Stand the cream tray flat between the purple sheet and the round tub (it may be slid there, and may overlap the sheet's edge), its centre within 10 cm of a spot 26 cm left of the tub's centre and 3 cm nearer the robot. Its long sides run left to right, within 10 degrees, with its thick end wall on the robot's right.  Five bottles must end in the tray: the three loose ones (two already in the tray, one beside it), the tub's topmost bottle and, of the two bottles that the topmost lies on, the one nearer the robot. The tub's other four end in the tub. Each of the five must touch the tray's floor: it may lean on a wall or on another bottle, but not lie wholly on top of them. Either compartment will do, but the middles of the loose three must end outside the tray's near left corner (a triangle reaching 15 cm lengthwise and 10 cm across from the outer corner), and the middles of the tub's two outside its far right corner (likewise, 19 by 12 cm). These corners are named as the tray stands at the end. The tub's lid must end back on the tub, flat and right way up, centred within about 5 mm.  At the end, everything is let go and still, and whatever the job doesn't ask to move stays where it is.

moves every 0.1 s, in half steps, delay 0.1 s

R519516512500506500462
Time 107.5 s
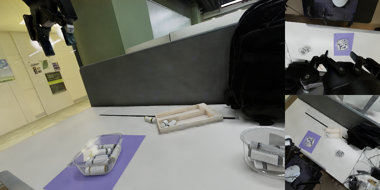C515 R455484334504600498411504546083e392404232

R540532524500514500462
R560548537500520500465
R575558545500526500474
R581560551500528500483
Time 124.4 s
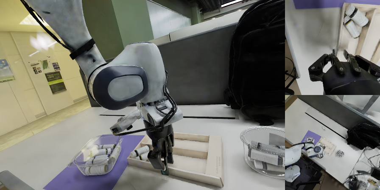C515 R502576333500600501546499589037e444419296

R474444506496448500500
R463460513496446500500
R454474522496444500500
R448484529496444500500
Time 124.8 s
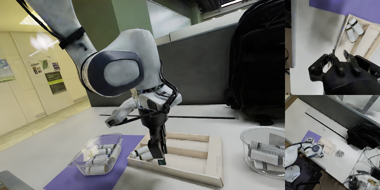C515 R500569335500600501522499597037e441415292

R447488531496442500500
R449490533496442500500
R451488533496444500500
R453488532498444498500
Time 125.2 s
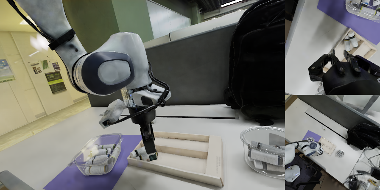C515 R492569341499600501494499600037e439414292

R453488532498444498500
R455488530498444498500
R459488530498446498500
R470488521498458496500
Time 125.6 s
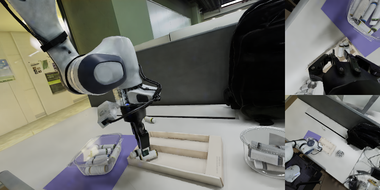C515 R485569347499600501467498594037e438414293

R475488516496464496500
R479490512496470496500
R481490512498472498500
R483490512498474498500
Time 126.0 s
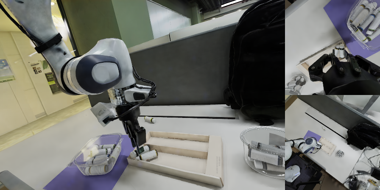C515 R481568350499600501451499587037e437414293

R487490507498478498500
R489490507498480496500
R489490507498480496500
R489490509498480496500
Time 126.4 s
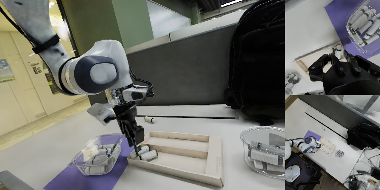C515 R478568353499600501442498581037e436414294

R493490507498486498500
R496490502498490498500
R502490500498494496500
R504490498
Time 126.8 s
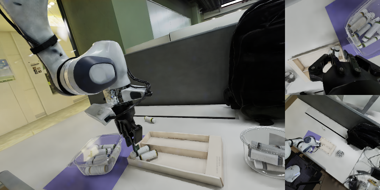C515 R477568354498600501438498578037e436414294

R504490498
R504490498
R504490498
R502494496
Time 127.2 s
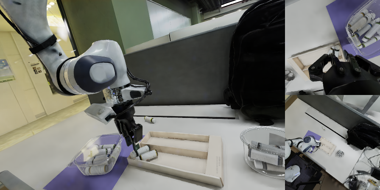C515 R477568354499600501436499577037e436414294

R500496496
R498498496
R496500498
hold
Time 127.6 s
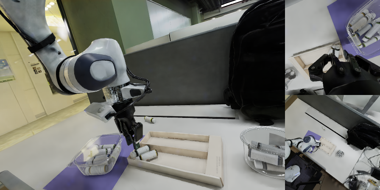C515 R478567353500600500436500577037e435413293

hold
hold
hold
hold
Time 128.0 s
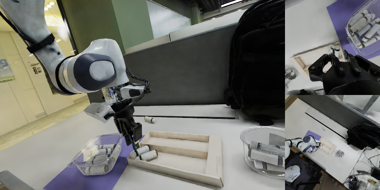C515 R477567353500600500437500577037e435413293

R500514498
R498524496
R498534496
R500534498
R502536504
R505538508
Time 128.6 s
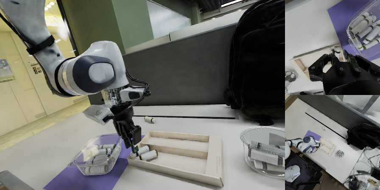C515 R476569351499600498437501578037e435413294

R507538509
R507540511
R507540511
R507534513
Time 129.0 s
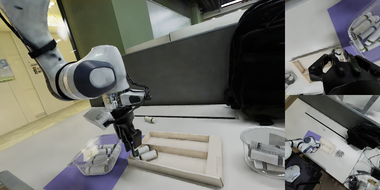C515 R476572351499600498437501577037e437415295

R509528513
R509522515
R511518515
R511518515
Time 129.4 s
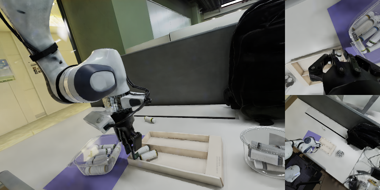C515 R475573350499600498437501577037e437416296

R509518515
R509516513
R507514511
R505508510
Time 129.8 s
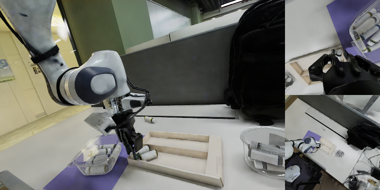C515 R476574351500600500437500577037e438417297

R505508508
R503508506
R502508504
R502508502
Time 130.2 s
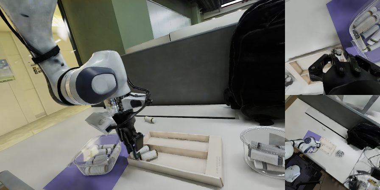C515 R476575352500600500437500577037e438417297

R502508502
R500508502
R500506502500502502464
R500506502500502502464
R500506500498502502466
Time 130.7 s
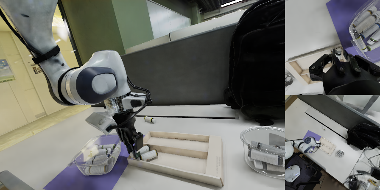C515 R476574353500600500437500577030e438417297

R499508494498502502475
R497494490500508498477
R495480488500516496477
R495456486501530492477
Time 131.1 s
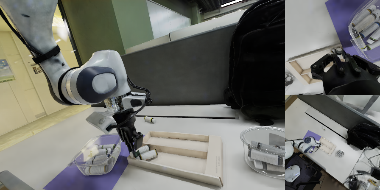C515 R477574353501600500438500579023e437417298

R495430486503538488490
R498420496505544486490
R500414504506546483490
R508436521506548483490
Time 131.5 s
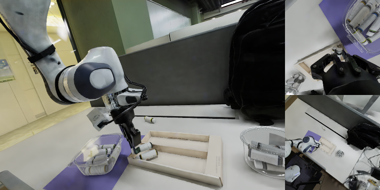C515 R479570354507600500454503589023e433415298

R517460533507548485490
R526482542507550485490
R537496553505550486490
R546506562505550486490
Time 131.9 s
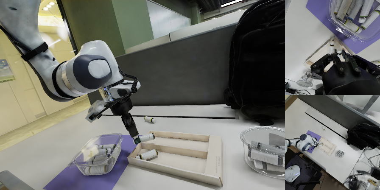C515 R482565359516599501477503597023e427415300

R548514566503548486490
R546520560503546486490
R541524552501546486490
R527530536499534492490
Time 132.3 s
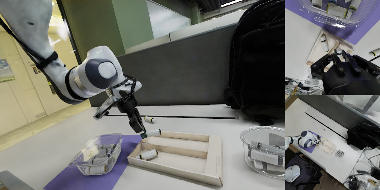C515 R489567369525597500500500600023e424421308

R518534520498522496490
R509532509496512500490
R506520501498508502490
R502514502498508504490
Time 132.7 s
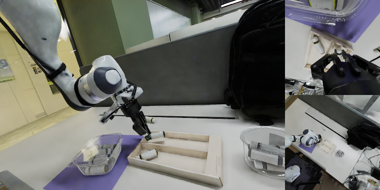C515 R492574373529596497509500600023e423428316

R498508500500506504490
R496508500501506506490
R494508501503506506490
R494510501503506506490
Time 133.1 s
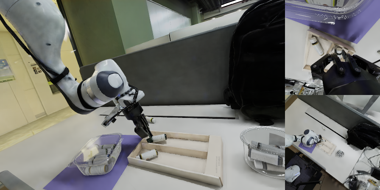C515 R493577373530595496510501600023e423430318

R492508503503506506490
R492504503503506506490
R492502503503506506490
R492502503503506506490
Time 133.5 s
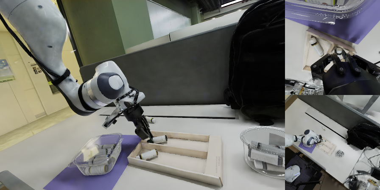C515 R493578373530595496510501599023e423431319

R492502501503504506490
R492502501503504506490
R492502501503504506490
R492502501
R492502501
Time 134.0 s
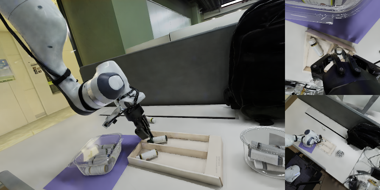C515 R493578373529596496513500599023e423431319

R492502501
R490502501
R490502499500498504514
R490502499500498504514
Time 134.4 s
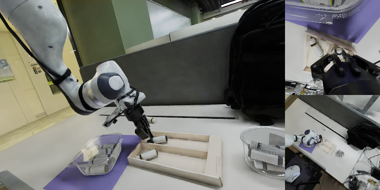C515 R493578373529596496513500599023e423431319

R490502499500498504514
R494498499500498504508
R502494498
R504492498
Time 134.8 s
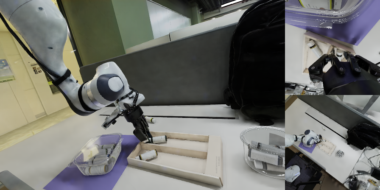C515 R491579373527596496513500599037e424432319

R504492498
R500492500
R498492500
R498492500
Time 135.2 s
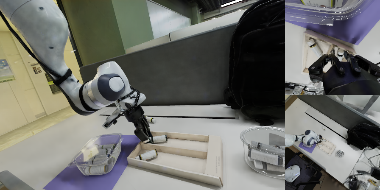C515 R492579373527596497512500599037e424432318

R498492498
R496472498500498502500
R496454496498496504500
R492442481497486512500
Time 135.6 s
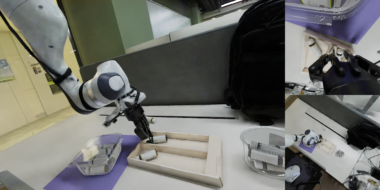C515 R492578374527596498511499599037e425430317

R488436461496478520500
R481450429497472528500
R478466410497470530500
R476480416496476524500
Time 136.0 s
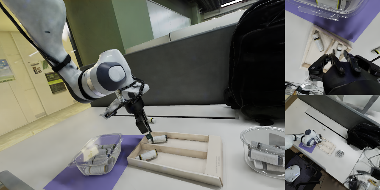C515 R493570371519598500500500600037e429424310

R473492422496480520500
R468500435496482516500
R467504443495486514500
R471506448495488513500
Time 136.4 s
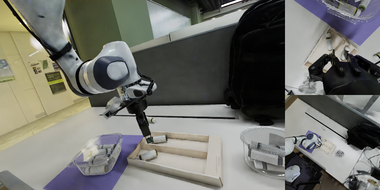C515 R491569362510600501489500599037e435419302

R476504454495490511500
R480502458497492510500
R483500465497496508500
R483504469497496508500
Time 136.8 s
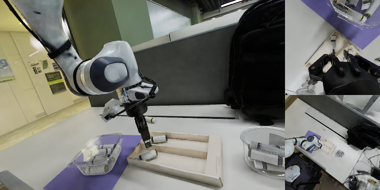C515 R490569357505600502483499599037e437418299

R483506471495494509500
R483510471495494511500
R485510473495494509500
R488508477497498506500
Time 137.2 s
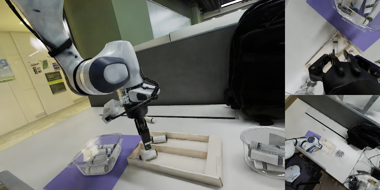C515 R489570355502600501480499598037e438417298

R488506481496500504500
R487506485
R487506487
R489504487
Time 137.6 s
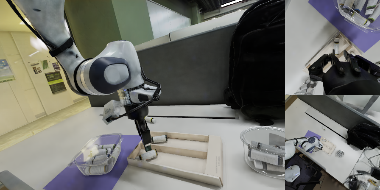C515 R489570354501600501479499598037e439417297

R491504489
R495502492
R498500496
hold
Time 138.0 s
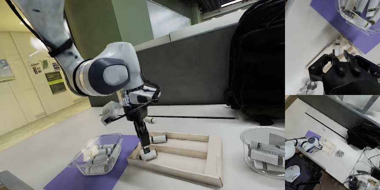C515 R487571353500600500479500598036e439417297

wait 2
R502512498500498500500
R502522498500494500500
R502532498500492500500
R504534500500492500500
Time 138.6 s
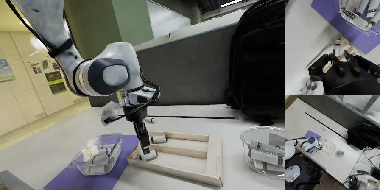C515 R487572352499600499478500598036e439417297

R506536503502494500500
R507538505
R509538509
R511540511
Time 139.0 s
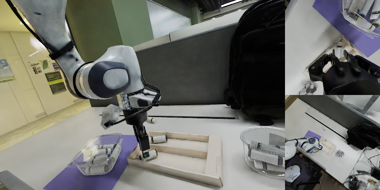C515 R486574350498600498477501597036e440419298

R511540513
R511536513
R513530515
R514524517504498496500
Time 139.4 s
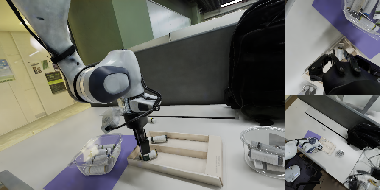C515 R486577350498600498477501597036e441420299

R514520517504498496500
R514520517
R514520517
R511518515
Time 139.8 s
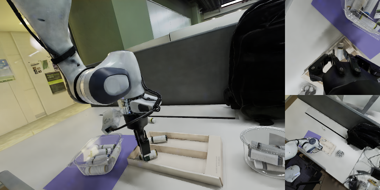C515 R486577350499600499477501597036e441420300

R509516511
R505510508
R502502504
hold
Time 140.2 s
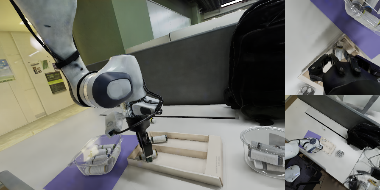C515 R488580352500600500476500597036e443423302

R498494500
R498494498
R498494498
R498494498
R498494496
R498494496
R498494496
R498494496
R498496496
R498496496
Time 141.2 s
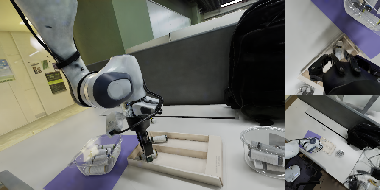C515 R488580352500600500476500597036e443423302

R497498494
R497498494
R497500494
R498500496
hold
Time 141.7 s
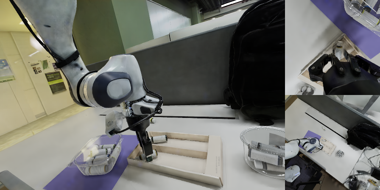C515 R487580352500600500476500597036e443422301

R500500498500500500464
R500500498500500500464
R500500500500500500466
R500500500500500500475
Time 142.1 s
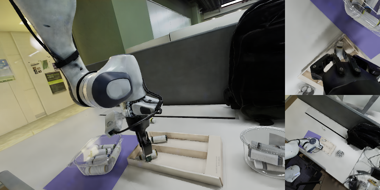C515 R487580352500600500476500597024e442422301

R500500500500500500477
R500500500500500500477
R500500500500500500477
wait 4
R498476496500504500490
R493452493500510500490
R518428504500522500490
R542412516500534502490
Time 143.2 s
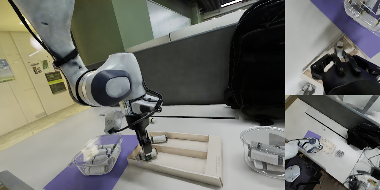C515 R488577351500600500477500597023e441421300

R565432528500536502490
R582460539500532502490
R590490544498530502490
R574510539498524502490
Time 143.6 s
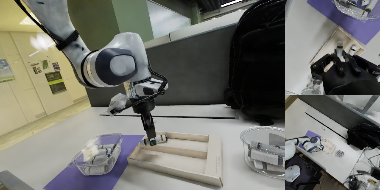C515 R496566354500600501491499600023e439417297

R580526543498524502490
R584534544498524502490
R588536544498526502490
R572534538498520502490
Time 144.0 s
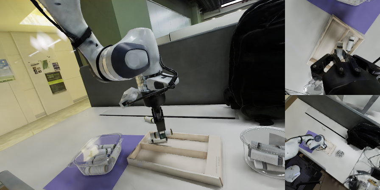C515 R506565358500600501501499600023e442420299

R555546529498514502490
R538556523498510502490
R528560520498508502490
R524554516498508502490
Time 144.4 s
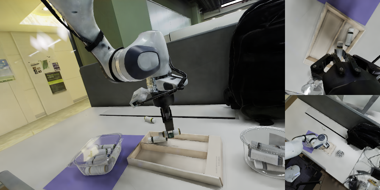C515 R512569361500600500506500600023e446425303

R522550516500508502490
R519544514500508500490
R517540514502506500490
R517540514
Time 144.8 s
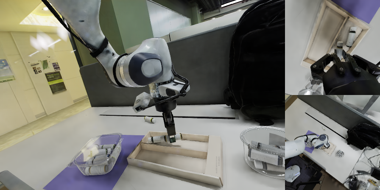C515 R513573361499600499507501600023e448429305

R517540514502506500490
R517540514502506500490
R518538516504506498490
R518532516504506498490
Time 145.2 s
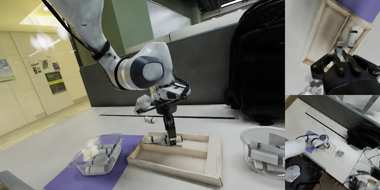C515 R513576361499600498507502600023e448430306

R518526516504506498490
R516522517504504500490
R516520517504504500490
R516522517504504500490
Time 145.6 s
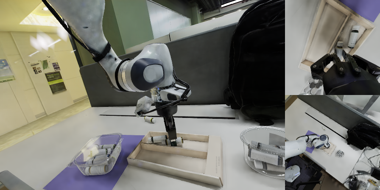C515 R513577361499600498507502600023e449432306

R513520513
R511518509
R507510505
R502502504
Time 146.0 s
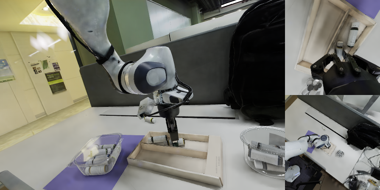C515 R515579363499600500509500600023e451434307

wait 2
R496500498
R496500498
R496500498
R496500498
R496500498
R496500498
R496500498
R496500498
R496500498
R496500498
R496500498
R496500498
R496500498
R498500498
R498500498500500500514
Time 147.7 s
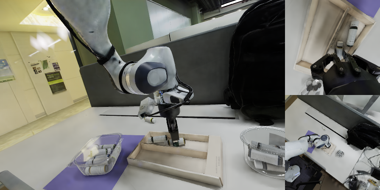C515 R515580363499600500509500600023e451434307

R498500498500500500513
R498500498500500500513
R502498498500500498507
R508496497
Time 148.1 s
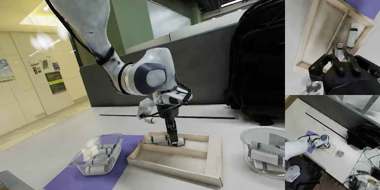C515 R514580363499600500509500600036e451434307

R510494497
R510494497
R508496495
R504496498
